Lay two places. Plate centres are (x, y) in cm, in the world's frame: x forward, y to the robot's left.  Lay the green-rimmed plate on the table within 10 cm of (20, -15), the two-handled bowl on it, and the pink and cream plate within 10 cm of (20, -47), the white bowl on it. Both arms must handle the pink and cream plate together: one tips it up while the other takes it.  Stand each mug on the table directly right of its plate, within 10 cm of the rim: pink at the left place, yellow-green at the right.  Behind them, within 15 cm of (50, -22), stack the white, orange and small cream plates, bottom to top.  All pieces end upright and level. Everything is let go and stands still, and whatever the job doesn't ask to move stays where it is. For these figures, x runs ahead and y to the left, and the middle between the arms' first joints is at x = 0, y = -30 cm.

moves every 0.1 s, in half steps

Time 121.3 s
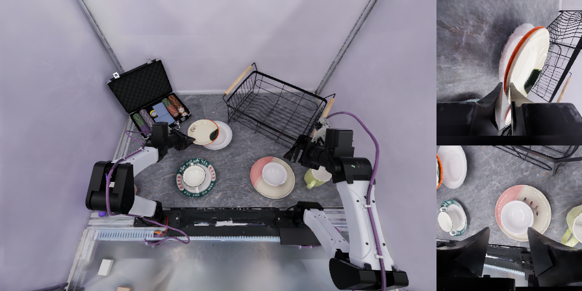C560 R567661327478573565592538488064 L463691370545563563546423545009

L562502531502518500492
L564512529502520500492
L554510525502518500492
L541524515504514498492
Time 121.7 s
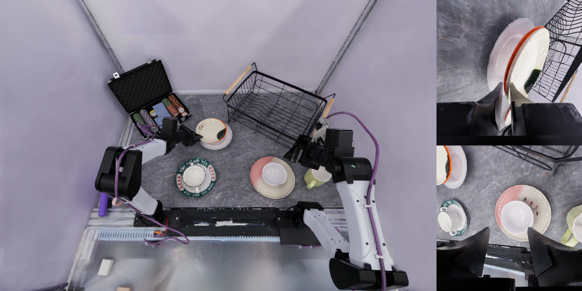C560 R567661327478573565592538488064 L471694375549565558550424543009

L520532504506508498492
L512536501506506498492
L508542495504506498492
L507536485
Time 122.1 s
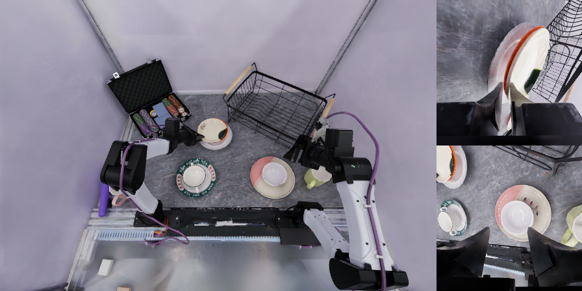C560 R567661327478573565592538488064 L472698377550563559549423541009

L506526480
L505514482
L507510483
L506512480
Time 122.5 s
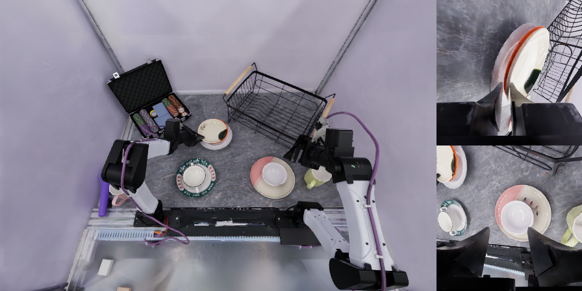C560 R567661327478573565592538488064 L472699377550563560549423540009

L506514478
L506514480
L505510486
L504502494
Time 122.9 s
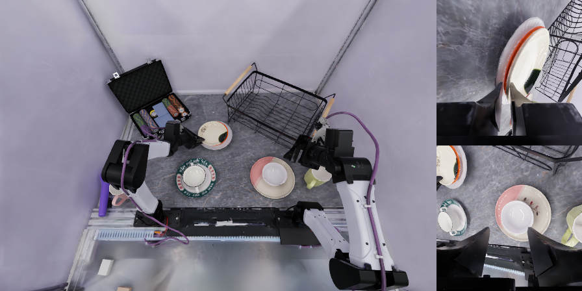C560 R567661327478573565592538488064 L472701375552563558550423540009

L504500498
L502500500498500506509
L500498500493498511500
L500496502488498519514
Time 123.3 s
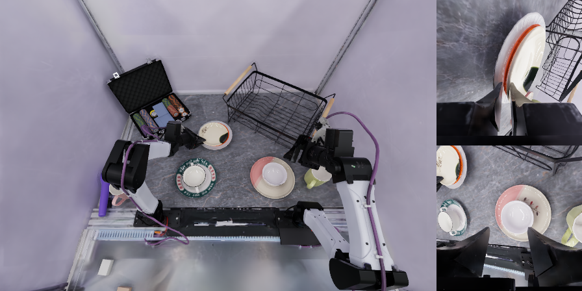C560 R567661327478573565592538488064 L474701374552564557551423539011

L496494506484496527512
L491492509483494531517
L484500503481492533507
L478508498484492527505
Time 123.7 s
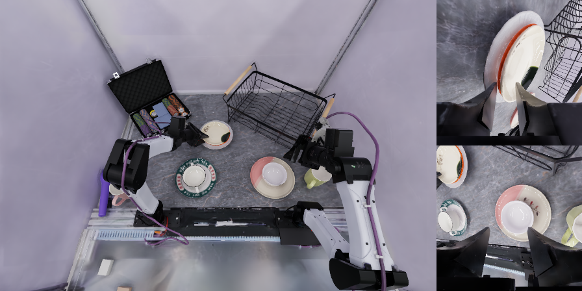C560 R567661327478573565592538488064 L476698376548569554557429540029

L476512494486492521500
L459502487489492517500
L446488479491492515500
L428470470493492513500
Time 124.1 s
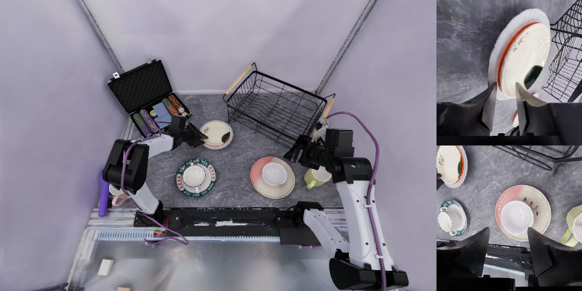C560 R567661327478573565592538488064 L475698375546572552560431541029

L415460461493492511500
L414452453489492511500
L422456443483496513500
L422464425476498518500
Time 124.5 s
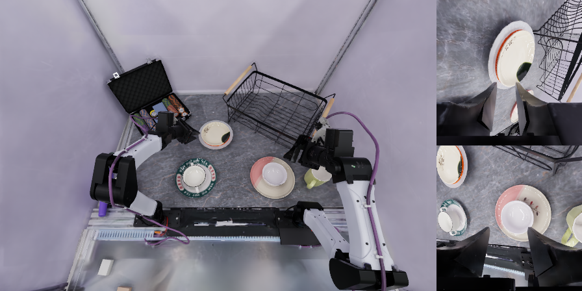C560 R567661327478573565592538488064 L465686373544569557559429539029

L417462417472500522500
L407470412474500526500
L405482408473502530500
L406502400469502532500
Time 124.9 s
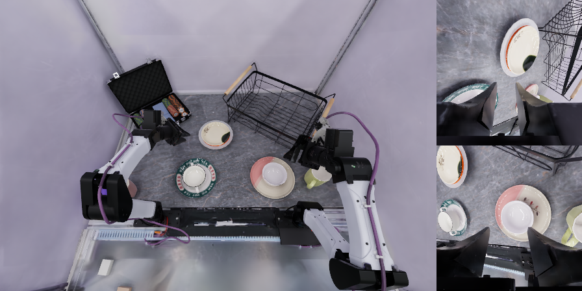C560 R567661327478573565592538488064 L454678365539574555565435540029

L429516414470502528500
L427514416470502528500
L423510413471502530500
L407504408473500532500
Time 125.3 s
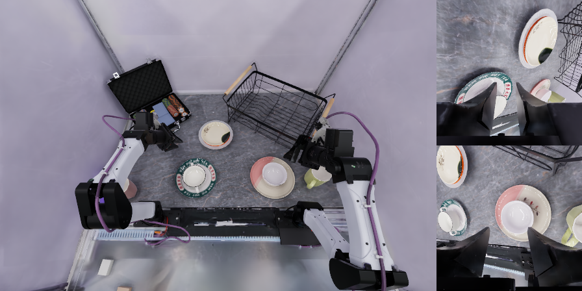C560 R567661327478573565592538488064 L446679357534580549571444543029

L422502419478498528500
L423502415475500530500
L421504411473502532500
L410504402471502534500
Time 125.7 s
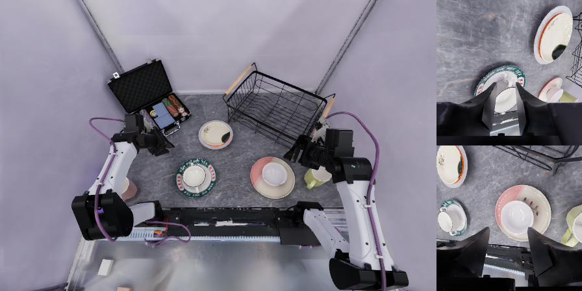C560 R567661327478573565592538488064 L437678350527584547576452543029

L423502415474500528500
L425500410471500530505
L426500404469502530505
L414500395469502532500
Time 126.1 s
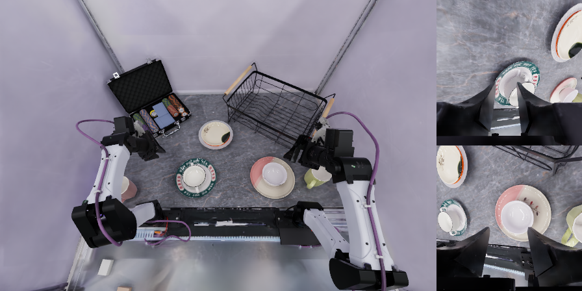C560 R567661327478573565592538488064 L428677344519588544581461544033

L427500406472500528500
L432498402470502528500
L432496400470504528500
L421496391467504529500
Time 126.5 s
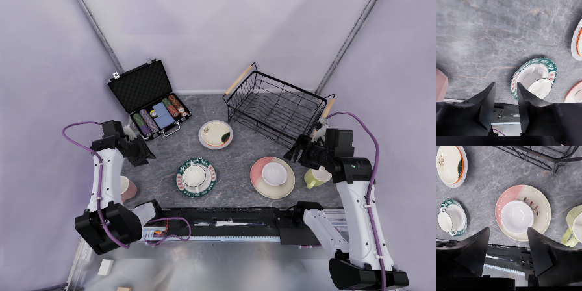C560 R567661327478573565592538488064 L418676336509591540585471545033

L434496402470502524500
L442494403468504523500
L448494405468504521500
L448494403468504519500
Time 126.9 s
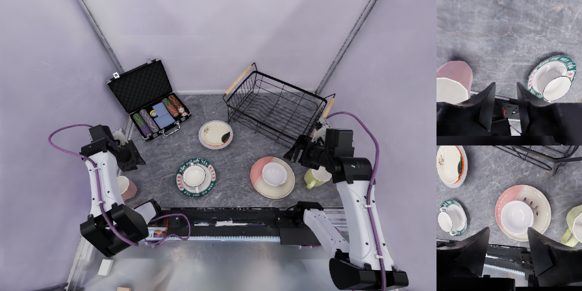C560 R567661327478573565592538488064 L409676329501593537588482545033

L452492406470502518500
L465492415473502514500
L474492424473502512500
L480494428473502510500
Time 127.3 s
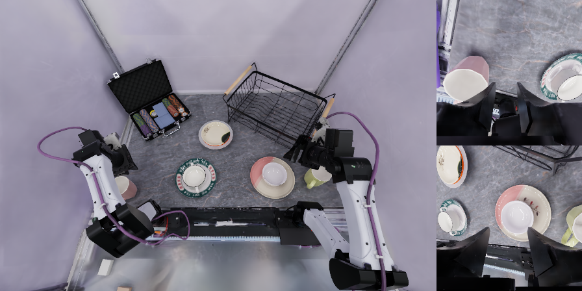C560 R567661327478573565592538488064 L402675324495594535589489544033

L485494433473500508500
L487494435473498506500
L489494435475498506500
L489492435475498506500
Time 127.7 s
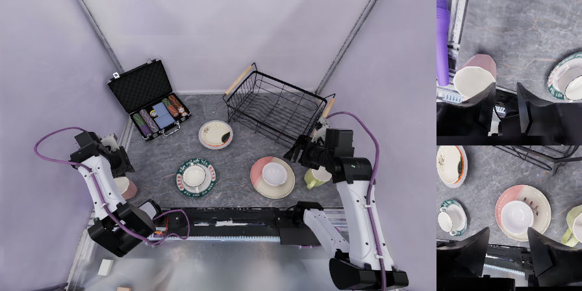C560 R567661327478573565592538488064 L399675322492594533590493543033

L489492435476498504500
L497494440476496502500
L501494444476496500500
L506496448478496498500
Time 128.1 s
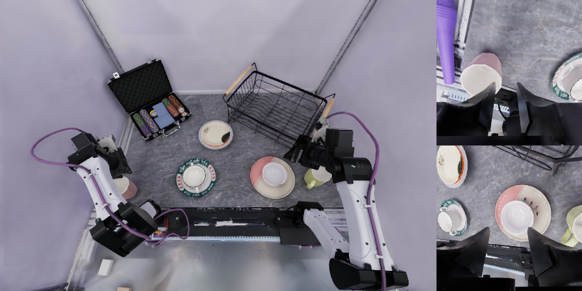C560 R567661327478573565592538488064 L398675320490594532591495542033

L508496450478496498500
L508496450478494498500
L508496450478494498500
L510496453480494498500
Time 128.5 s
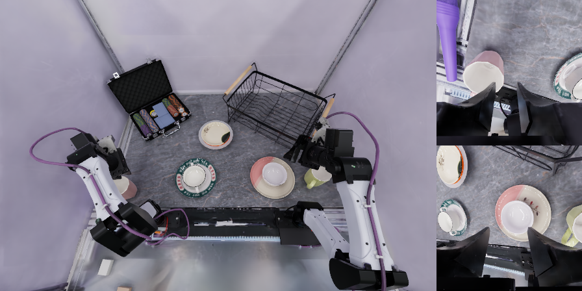C560 R567661327478573565592538488064 L397674319488595530590498543033

L511500459482496497500
L515502467484498495500
L514504477489500493500
L511504487493500493500
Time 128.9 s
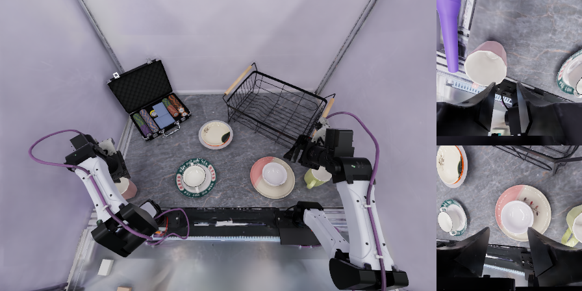C560 R567661327478573565592538488064 L398674314488596524590500544033

L508504495
L504504500
L502502504
L500502504
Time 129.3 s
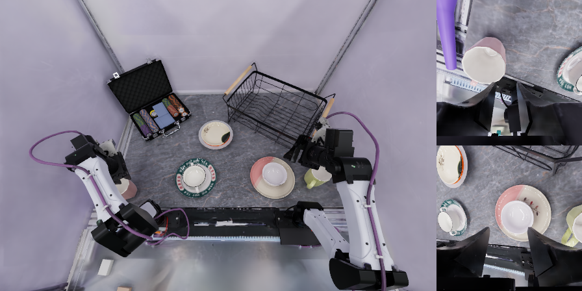C560 R567661327478573565592538488064 L399674313489597522590500544033

L500502506
L500502506
L500500504
L500500504
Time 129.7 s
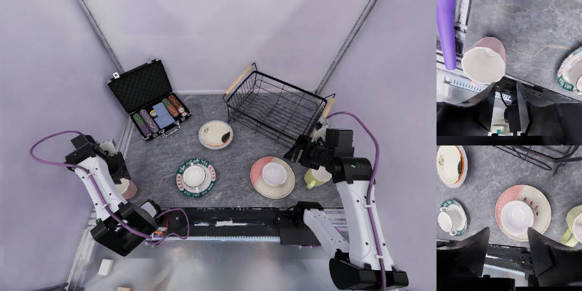C560 R567661327478573565592538488064 L399674314490597522590499544033

L500500504
L500498504
L500500504
L500500504
L500500504
L500498504
L498512502
L496526498
L494542496
L497560492
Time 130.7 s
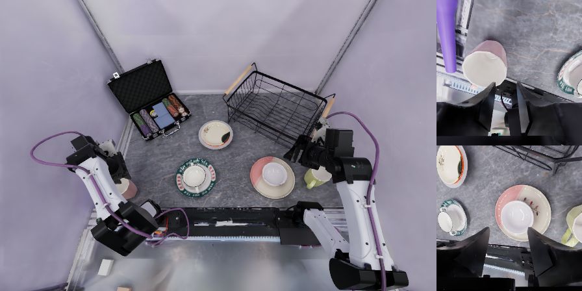C560 R567661327478573565592538488064 L398677314490597523589499545033

L498568494
L498568502
L496562506
L493560507
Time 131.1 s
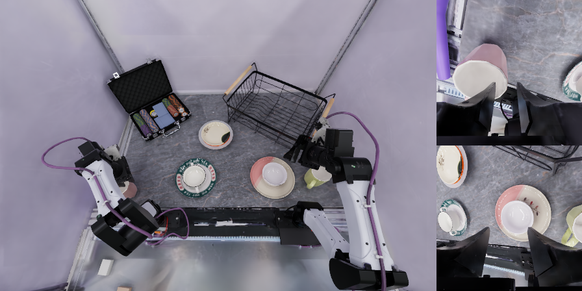C560 R567661327478573565592538488064 L397685314490597523589499545033

L496544504
L500532502
L502520498
L504518494
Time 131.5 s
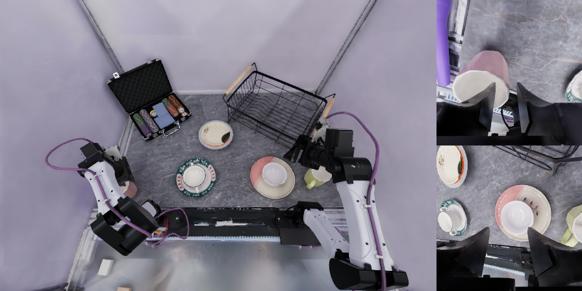C560 R567661327478573565592538488064 L396688316488596525589500545033

L507518491
L509518489
L509516491
L507512493
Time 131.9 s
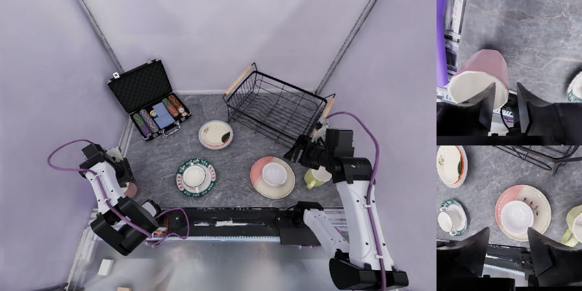C560 R567661327478573565592538488064 L397690315489597523589499545033

L502506496498500500467
L500502498500500502467
L498500500500500502478
L500498498500498500494
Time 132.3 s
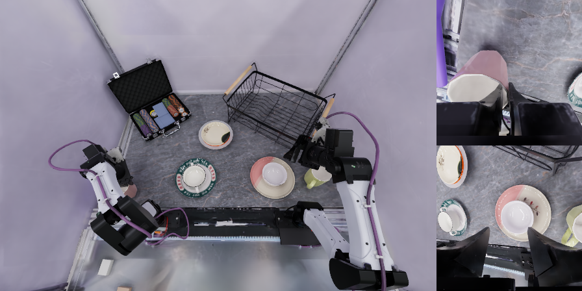C560 R567661327478573565592538488064 L397690315490597523590499544007

L500498498500498500494
L500498498500500500495
L502486498
L502474498
L502450498
L502428498
L496416502
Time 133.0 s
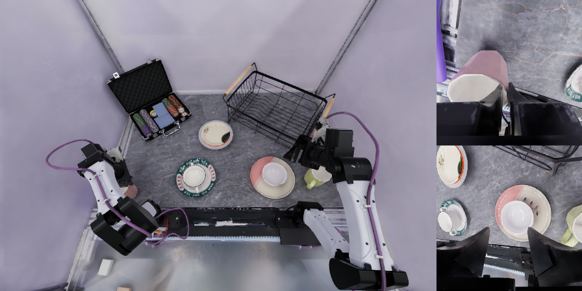C560 R567661327478573565592538488064 L398686314491597521590498544007

L491418507504498504494
L496444504
L500464500
L498478498
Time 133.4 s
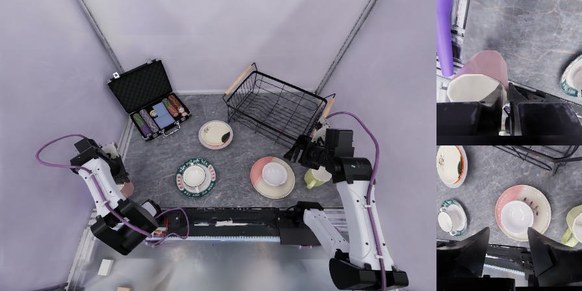C560 R567661327478573565592538488064 L398680314491597522590498544007

L496478502
L492478505
L491478507504500504495
L491480507504500504495
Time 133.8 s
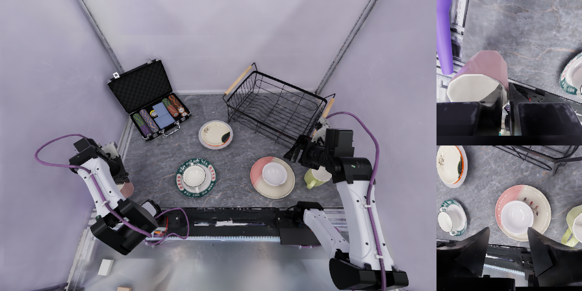C560 R567661327478573565592538488064 L398679314491597522590498544007

L494486505
L496494502
hold
hold
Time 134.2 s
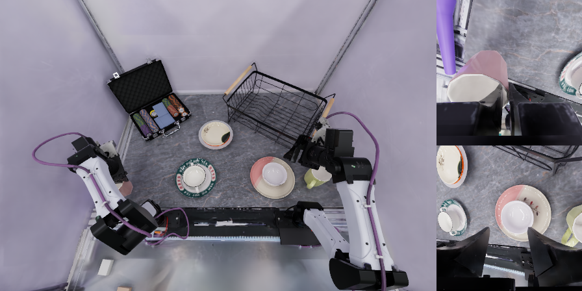C560 R567661327478573565592538488064 L397678314490597523590499544007

hold
hold
L519490510
L541482515500504500495
L564472523500508500495
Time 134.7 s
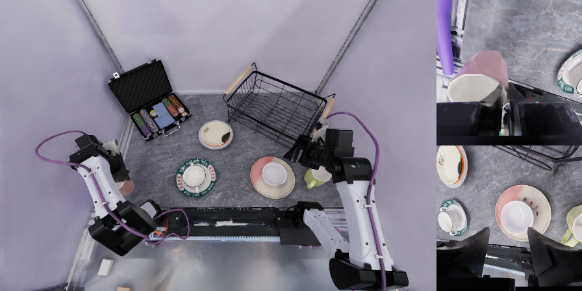C560 R567661327478573565592538488064 L400677316492597523591498541007

L578466524500506502495
L582462523500504502495
L557472511
L554474506500494502495
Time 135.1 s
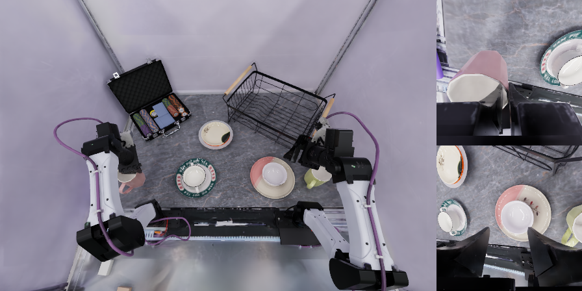C560 R567661327478573565592538488064 L413672322495597524594497533007

L556474507498492504495
L571470512498498504495
L559474513
L555482511498494502495
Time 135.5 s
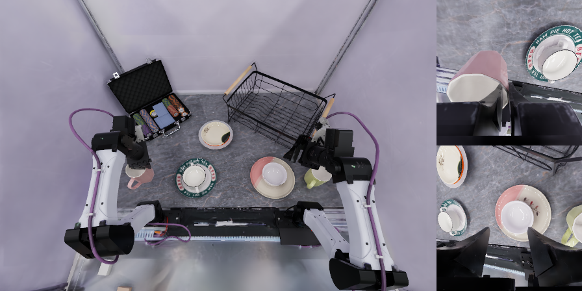C560 R567661327478573565592538488064 L424667324496597526596496529007

L557486509496492504495
L571484512496496506495
L557486511
L555490511498492504495
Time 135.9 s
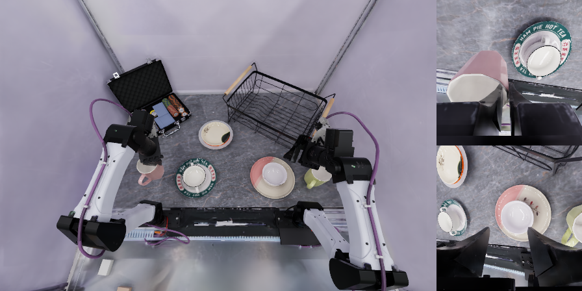C560 R567661327478573565592538488064 L435664327498597525597496525007

L556492507498492506495
L571490510500496506495
L560494507
L556498507502494504495
